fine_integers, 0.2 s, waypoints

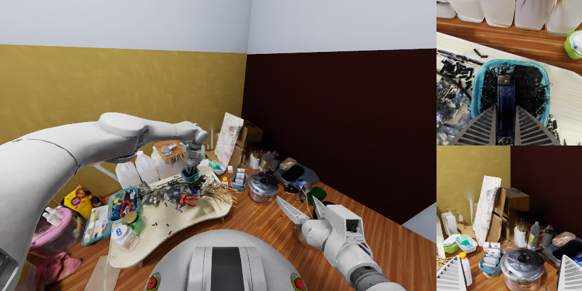R 336 -262 271, 94 -1 -34, -1 -100 1, 119. L 663 204 95, 21 23 -95, 72 -69 -1, 21. Base. Camera 36 24 706, 84 0 -55, 0 -100 0
33599,-26230,27090,25678,-37,17940,11911,66261,20379,9539,-27419,-11615,-4395,2132,0,0,0

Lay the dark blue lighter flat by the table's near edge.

33604,-26229,27089,25677,-38,17939,11911,64920,20015,11575,-27731,-11030,-4468,1588,-1,0,0
